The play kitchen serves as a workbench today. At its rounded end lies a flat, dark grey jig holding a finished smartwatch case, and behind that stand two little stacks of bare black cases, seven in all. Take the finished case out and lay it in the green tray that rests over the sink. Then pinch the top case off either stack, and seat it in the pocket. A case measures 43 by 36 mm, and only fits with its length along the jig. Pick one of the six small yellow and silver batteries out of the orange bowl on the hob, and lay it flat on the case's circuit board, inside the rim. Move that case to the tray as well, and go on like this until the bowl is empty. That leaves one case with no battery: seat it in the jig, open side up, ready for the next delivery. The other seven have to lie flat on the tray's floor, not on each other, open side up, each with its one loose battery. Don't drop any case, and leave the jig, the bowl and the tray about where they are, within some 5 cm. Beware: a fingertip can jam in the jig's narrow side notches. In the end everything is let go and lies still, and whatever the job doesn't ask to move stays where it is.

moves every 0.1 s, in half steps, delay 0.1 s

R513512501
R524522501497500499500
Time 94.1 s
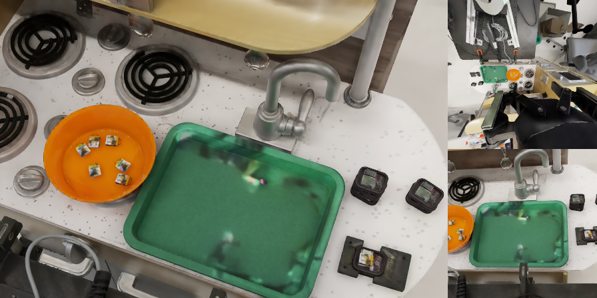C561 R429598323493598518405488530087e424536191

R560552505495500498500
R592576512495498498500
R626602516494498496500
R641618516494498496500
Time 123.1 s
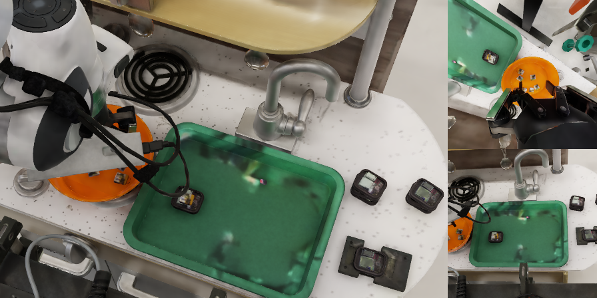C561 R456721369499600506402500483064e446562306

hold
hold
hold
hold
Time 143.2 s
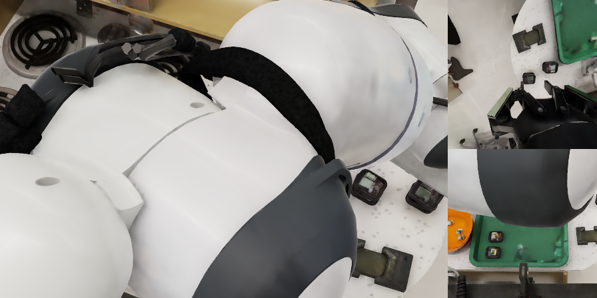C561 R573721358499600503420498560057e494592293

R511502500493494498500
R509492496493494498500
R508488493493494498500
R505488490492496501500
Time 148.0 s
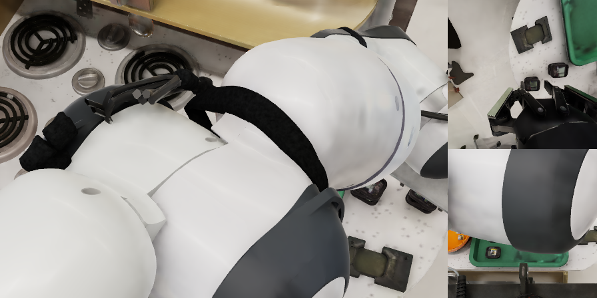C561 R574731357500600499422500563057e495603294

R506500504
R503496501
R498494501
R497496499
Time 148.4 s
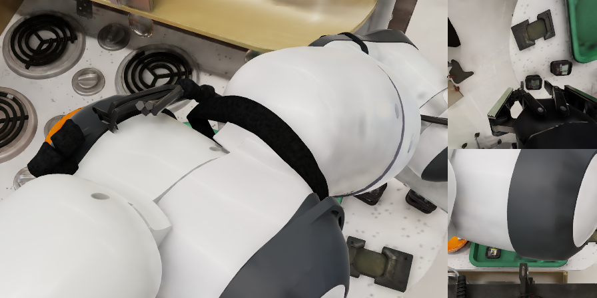C561 R575731358500600500423500563057e495605294

R495498498
R497498497
R497498497
R497498497
R497498497
R497498497
R497498497
R497498497
R495498498
R495498498
R495498498
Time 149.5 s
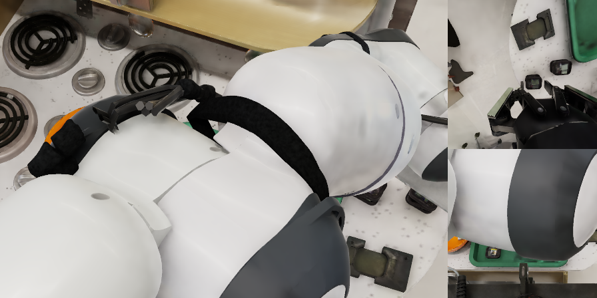C561 R575731358500600500423500563057e495605294

R495498498
R497498497
R497496497
R497496499
R497496499
hold
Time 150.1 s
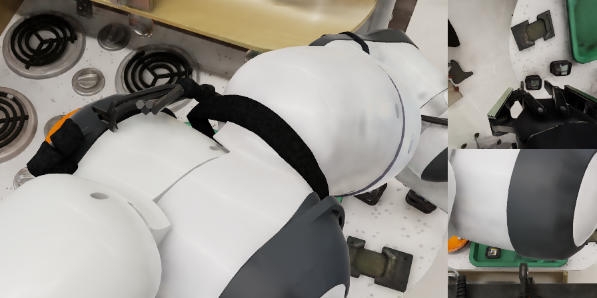C561 R574731358500600500422500563057e495604294

hold
hold
hold
hold
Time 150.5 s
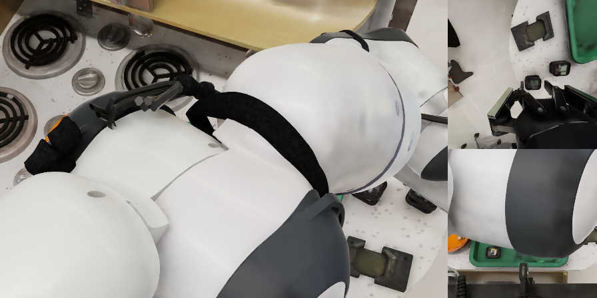C561 R574730358500600500422500563057e495604294

hold
R500500500500500500477
R500502500500500500477
R500502500500500500480
R500500500500500500489
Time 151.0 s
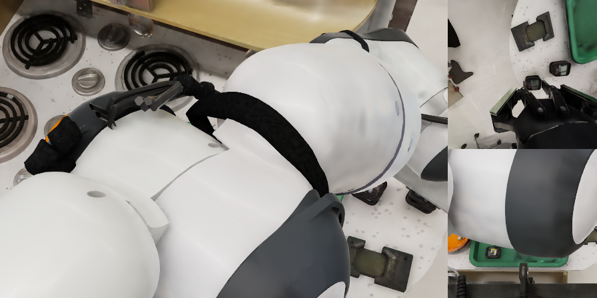C561 R574730358500600500422500563042e495604294

R497494497500500500493
R492490495500500500493
R492478495500500500493
R494468496
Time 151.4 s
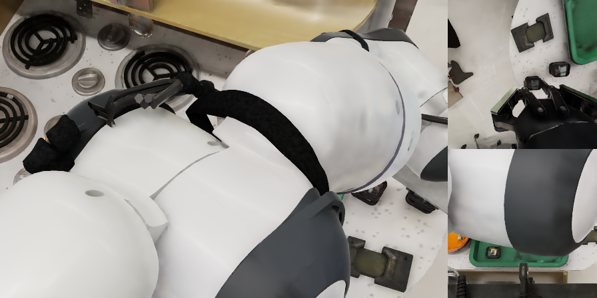C561 R573730357499600499422500563042e495602294

R493460494
R491456488
R465462460501484497490
R441468435501470497490
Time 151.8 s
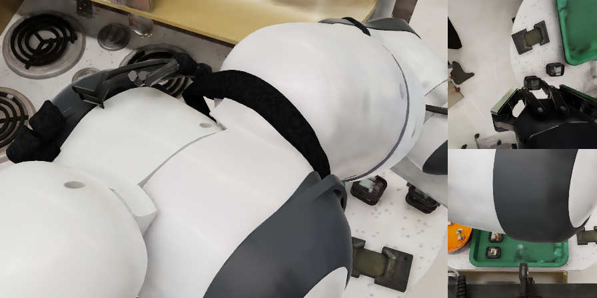C561 R572724354499600499420500560042e494593294

R414482404501454497490
R392490387502444499490
R392502396502450499490
R400510412504458499490
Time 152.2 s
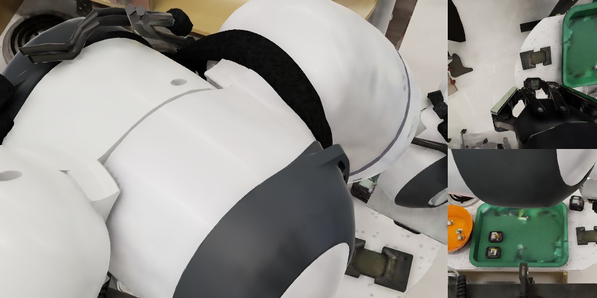C561 R562725341499600498410500543042e492582292

R430514446504472499490
R458516473506484498490
R481508496505490496490
R498502511505492496490
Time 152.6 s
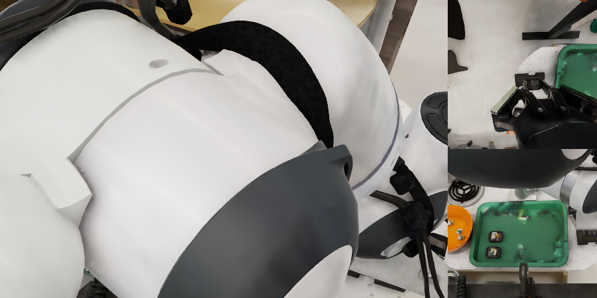C561 R552728332498600497406499535042e492576290

R505498518505494496490
R508498521507494495490
R508498521507496495490
R507500519505496496490
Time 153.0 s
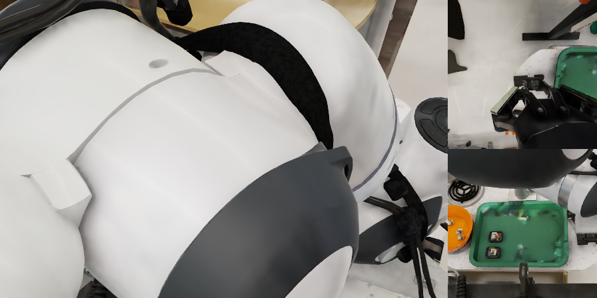C561 R552729331498600497406499534042e492576290

R507500519505496496490
R510498520505496496490
R510498520505496496490
R510498520505496496490
R508498516506496498490
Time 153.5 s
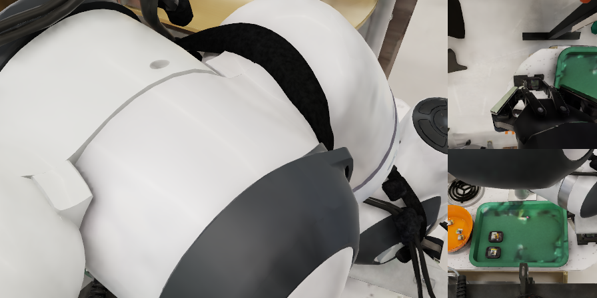C561 R552728332499600498405500532042e492576290

R507500512
R507500506
R506500504
R503500503
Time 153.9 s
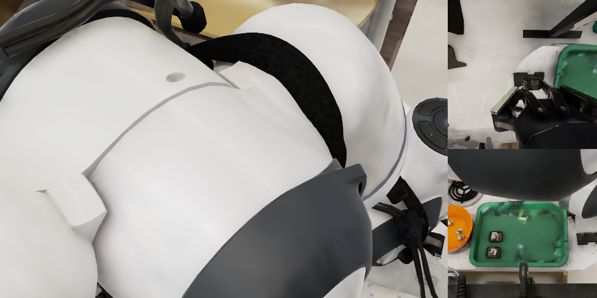C561 R553728333500600500405500531042e493576289

R501502504
hold
hold
hold
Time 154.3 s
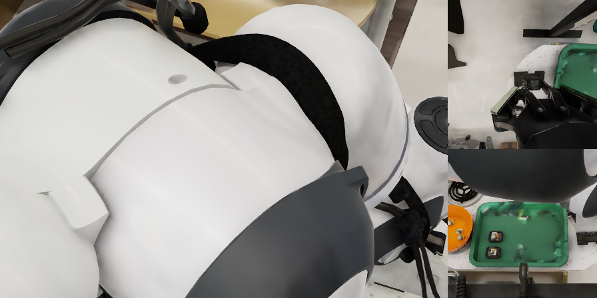C561 R553728334500600500405500532042e493576288

hold
hold
hold
hold
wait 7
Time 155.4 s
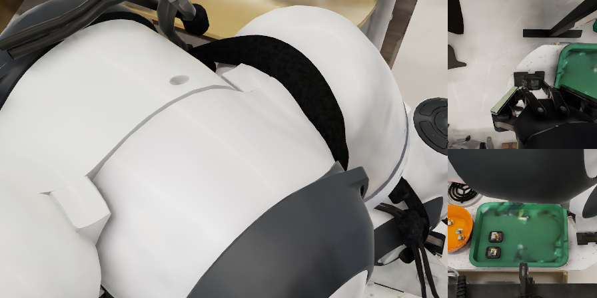C561 R553729334500600500405500532042e493576289

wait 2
R503508501
R505516502
R505524502
R504528500
R502526499
R499522498
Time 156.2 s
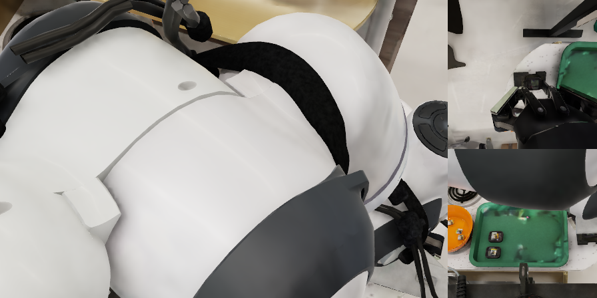C561 R553732334499600500405499532042e494579289

R499516498
R499512498
R500506500
hold
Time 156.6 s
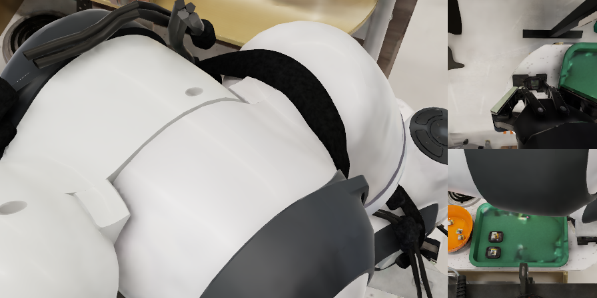C561 R552734333499600499405499532042e494580290

hold
hold
hold
hold
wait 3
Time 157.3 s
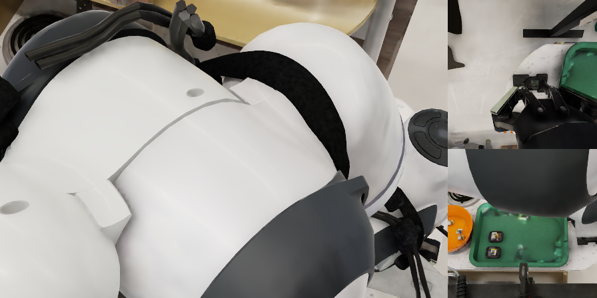C561 R552735333499600500405500532042e494581290

hold
hold
R500498500500500500514
R497500499500500500510
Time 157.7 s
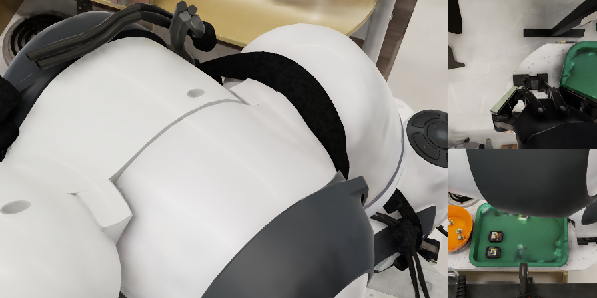C561 R553734334500600500405500532046e494581290

R493494494500500500510
R490490491
R488478490
R488468492
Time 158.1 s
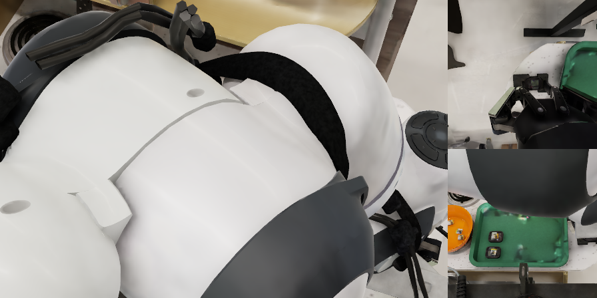C561 R552735333500600500405500532052e494580290

R483450496
R477438500
R436432516498502501500
R394432532499504503500
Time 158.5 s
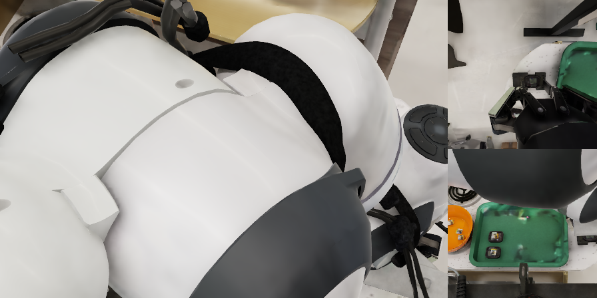C561 R549729336501600501405500532052e490575291

R350440549497510503500
R326448560498514501500
R314456563498518501500
R315458560498520501500
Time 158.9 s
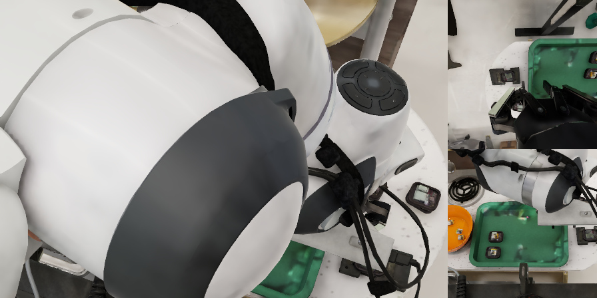C561 R525724348500600500407500537052e479568296

R322460555498522501500
R330458554498524501500
R335458555500524500500
R337458556500524500500
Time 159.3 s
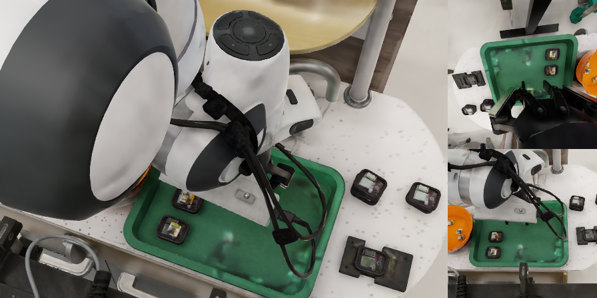C561 R500721358500600500411500545052e465564301

R340460557500522500500
R344462556498520501500
R366478547498514501500
R386494537496510501500
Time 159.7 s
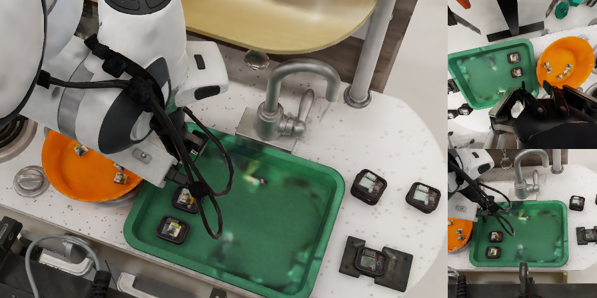C561 R475718370501600502415500552052e451562305

R431512520496506501500
R468524510496506501500
R499524503496504501500
R511520502
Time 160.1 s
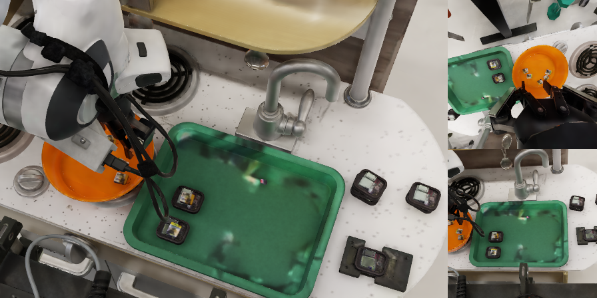C561 R464719372501600501416500554052e444562306

R512514504
R508508505
R507506506
R506506504
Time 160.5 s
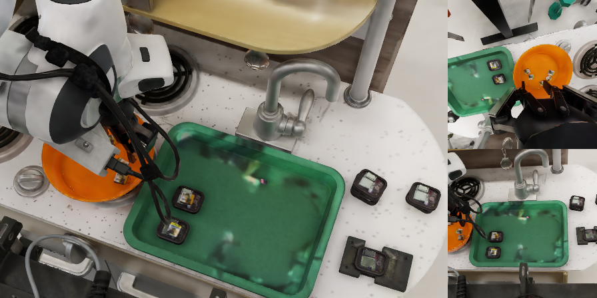C561 R465721372501600501416500554052e444564307

R505506502
R503504501
R503504501
hold
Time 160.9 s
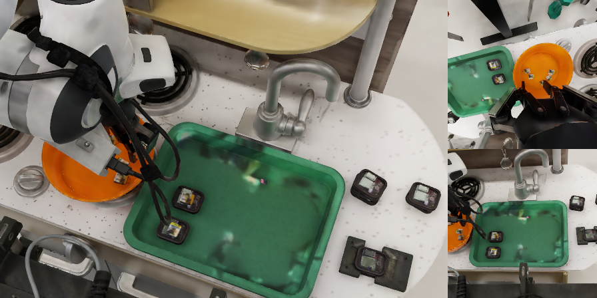C561 R465721372501600501416500555052e444565307

hold
hold
hold
hold
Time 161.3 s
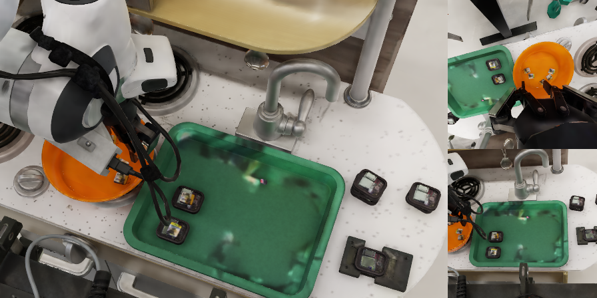C561 R466722373500600501417500555052e444565308

hold
hold
hold
hold
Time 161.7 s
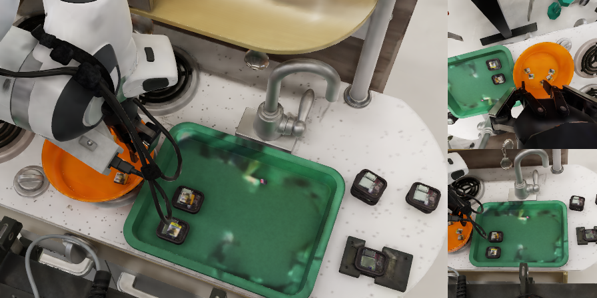C561 R466722372500600500416500555052e444565308

R498514505500478500478
R496528512500456500478
R497536514500460500481
R497538514500474500490
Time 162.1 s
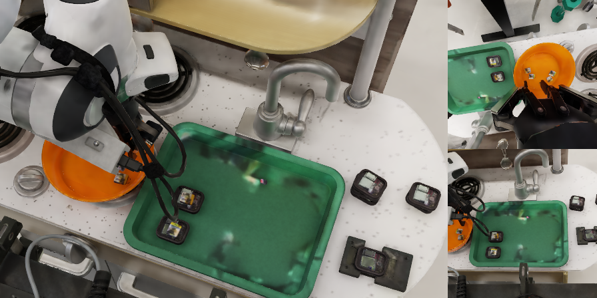C561 R465724373500600500409500542031e444567309

R500536511500488500500
R499530509500492500500
R498524505
R495520504
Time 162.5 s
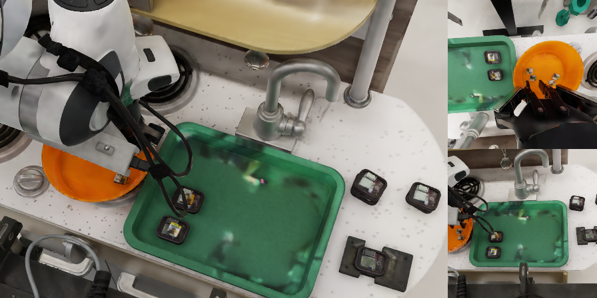C561 R466728373500600499408501539030e445571310

R495518498
R493516492
R495512493
R495508498
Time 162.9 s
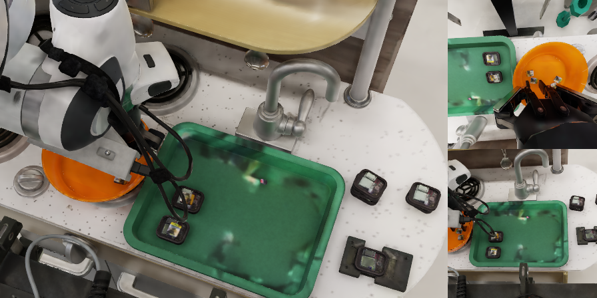C561 R465730372500600497408501539030e445572311

R496504501
R497502503
R497500503506498500500
R497500503506498500500
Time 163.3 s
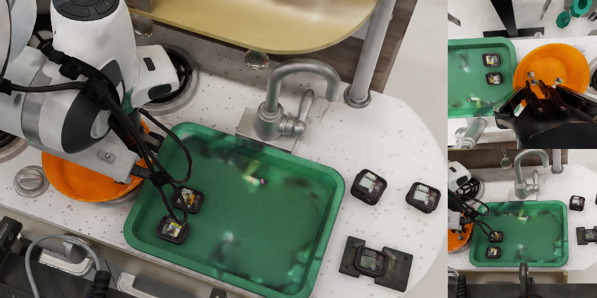C561 R465731372500600498407500538030e446572311

hold
hold
R499500496
R498500494
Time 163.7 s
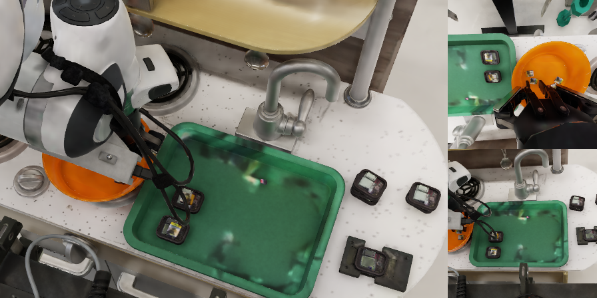C561 R465731373500600500407500537030e447572311

R498500494
R498500494
R498498494499502498478
R497498493499502498478
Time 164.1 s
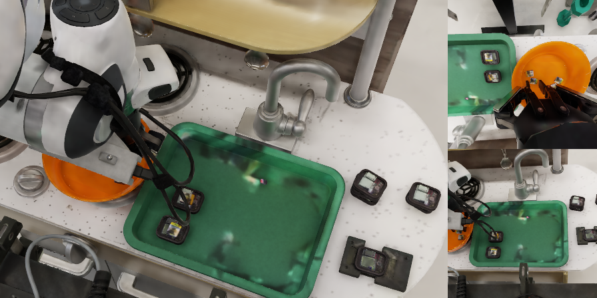C561 R465731373500600500407500536028e447572311

R496500491497504499480
R496500491497504499490
R496500491497504499490
R496500491497502499490
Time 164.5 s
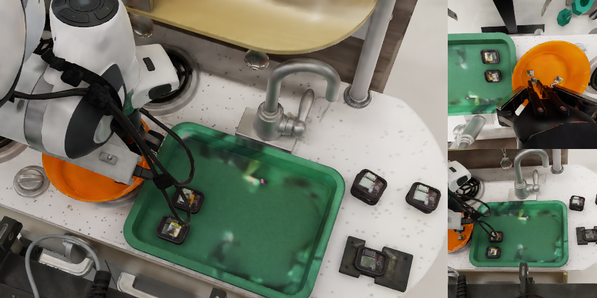C561 R465731373500600501407500537018e447572311

R496500491
R496500491
R496500491
R496500491
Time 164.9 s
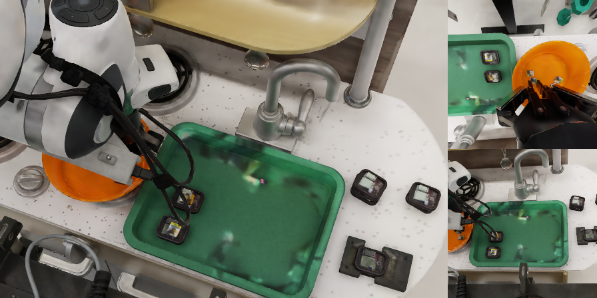C561 R465731373500600501407500537018e447572311

R497500493
R497500493
R497500493
R498500494
R500500494
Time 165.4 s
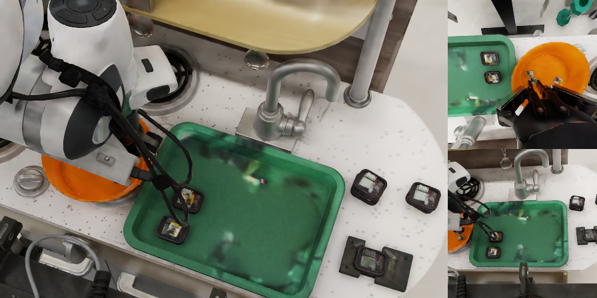C561 R465731372500600500407500538018e447572311

R500500496
R500494496
R502488493
R502476493
R502466495
R506448498
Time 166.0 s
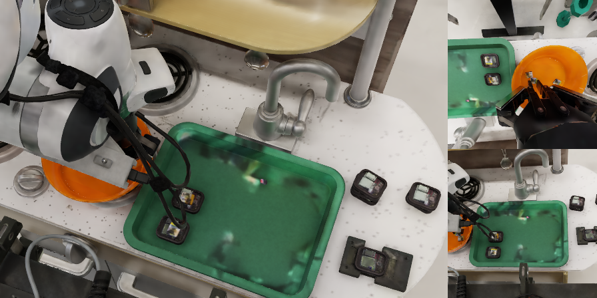C561 R464730370500600499407500537018e447570310

R508434499
R524408489
R538388477
R579402459
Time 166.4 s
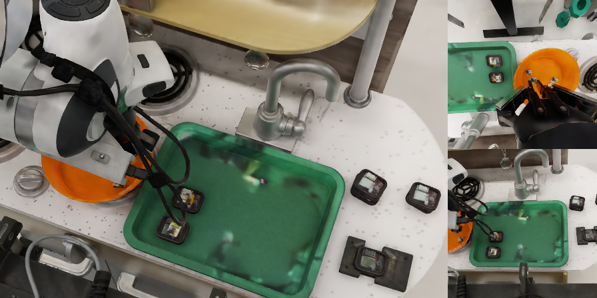C561 R467721369501600500408501538018e448564306

R612422446
R650456434499494503490
R674484429499492503490
R686500431499490503490
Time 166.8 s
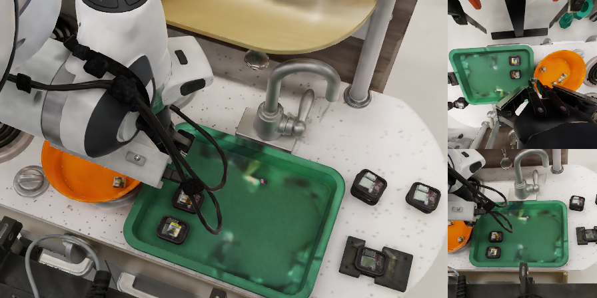C561 R484715361501600499408502539018e455558301

R684506438501490504490
R679510446501490504490
R677516453503490503490
R678520462503490503490
